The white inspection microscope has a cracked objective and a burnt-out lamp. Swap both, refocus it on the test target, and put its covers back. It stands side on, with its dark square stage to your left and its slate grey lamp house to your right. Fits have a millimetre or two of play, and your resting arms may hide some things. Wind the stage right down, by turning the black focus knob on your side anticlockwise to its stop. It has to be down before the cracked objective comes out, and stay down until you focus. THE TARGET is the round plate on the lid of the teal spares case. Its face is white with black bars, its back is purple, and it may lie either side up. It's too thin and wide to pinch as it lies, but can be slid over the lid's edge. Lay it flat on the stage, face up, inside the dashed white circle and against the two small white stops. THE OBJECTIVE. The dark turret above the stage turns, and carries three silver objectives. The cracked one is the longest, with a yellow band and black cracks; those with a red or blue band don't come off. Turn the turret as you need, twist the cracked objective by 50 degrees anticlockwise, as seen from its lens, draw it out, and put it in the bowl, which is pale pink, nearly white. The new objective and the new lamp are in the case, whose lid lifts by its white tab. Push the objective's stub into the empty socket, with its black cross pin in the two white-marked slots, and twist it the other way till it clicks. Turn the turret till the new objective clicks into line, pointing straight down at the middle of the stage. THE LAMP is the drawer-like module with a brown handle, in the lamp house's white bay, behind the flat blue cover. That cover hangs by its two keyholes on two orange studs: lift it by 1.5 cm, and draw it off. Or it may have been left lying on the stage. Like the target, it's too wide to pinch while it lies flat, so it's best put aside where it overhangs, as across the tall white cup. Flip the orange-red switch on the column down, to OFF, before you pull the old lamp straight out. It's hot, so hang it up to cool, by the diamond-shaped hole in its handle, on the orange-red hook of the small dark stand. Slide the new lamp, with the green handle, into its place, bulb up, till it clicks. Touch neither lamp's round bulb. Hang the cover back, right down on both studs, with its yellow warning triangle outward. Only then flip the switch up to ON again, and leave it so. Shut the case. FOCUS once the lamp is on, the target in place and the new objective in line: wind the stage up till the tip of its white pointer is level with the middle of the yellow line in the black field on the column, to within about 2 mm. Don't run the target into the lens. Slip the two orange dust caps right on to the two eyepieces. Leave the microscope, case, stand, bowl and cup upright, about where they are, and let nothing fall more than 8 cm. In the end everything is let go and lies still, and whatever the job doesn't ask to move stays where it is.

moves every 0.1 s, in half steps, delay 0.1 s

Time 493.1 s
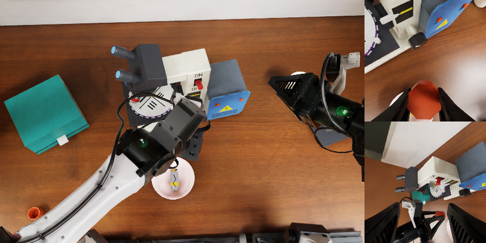C568 R545631321431538561552585505057 L503673311530584546594483470032

L424348508506482465490
L421354511506484465490
L421360513509486466490
L420366517509488466490
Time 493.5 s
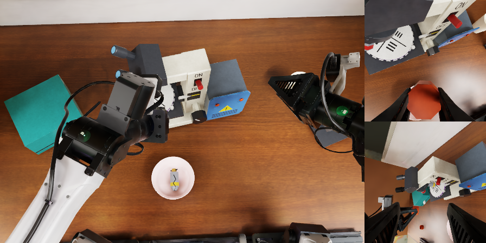C568 R545631321431538561552585505057 L486656314534580549594469486032

L420368519511488466490
L434386527511490468490
L450410530507494470490
L458426529506496473490
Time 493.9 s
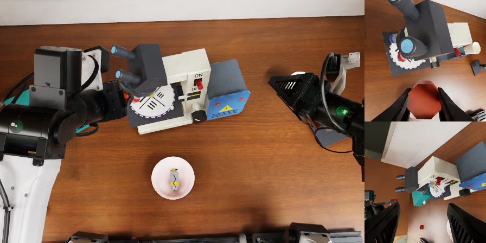C568 R545631321431538561552585505057 L469639319537574555590456499032

L477440518507498479490
L478444526509496480490
L474448539507492479490
L462452553504488475490
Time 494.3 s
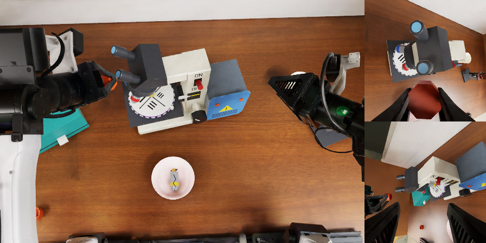C568 R545631321431538561552585505057 L462634326541571558584447505032

L476462536503490479490
L486472541502490477490
L492474550506488477490
L490478560506486477490
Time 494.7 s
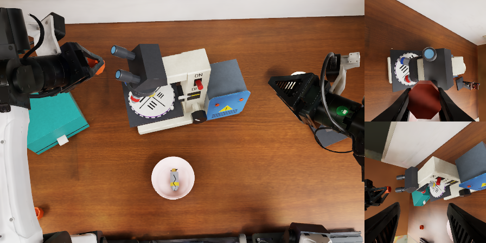C568 R545631321431538561552585505057 L455634335543568560579440512032

L493482544503488479490
L504484534501490484490
L509480529506492487490
L512484526506492489490
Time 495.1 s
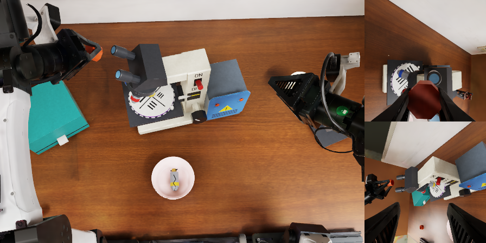C568 R545631321431538561552585505057 L453636344544565562573434517032

L515490520502494489490
L520502509498496490490
L523508504497498492490
L526510500497500494490
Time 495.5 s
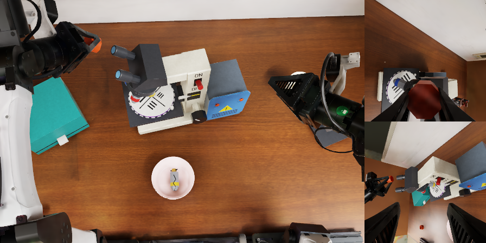C568 R545631321431538561552585505057 L453636348543562566570431518032

L526506498
L524504498
L522498496
L517492495
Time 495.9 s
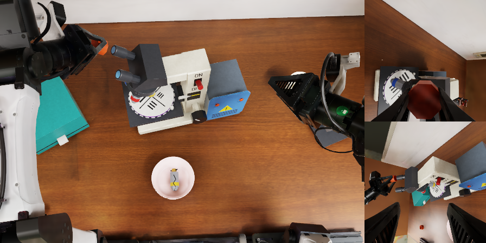C568 R545631321431538561552585505057 L455639349545562564569430519032

L513488494
L511484492
L511484492
L511484492
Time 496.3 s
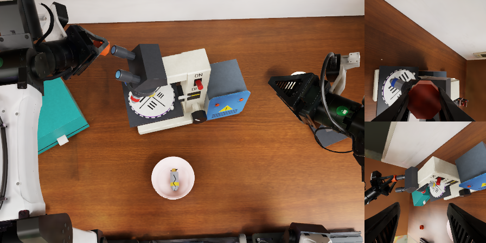C568 R545631321431538561552585505057 L456640349545562564569430519032

L509484492
L505484491
L503484493
L501490496
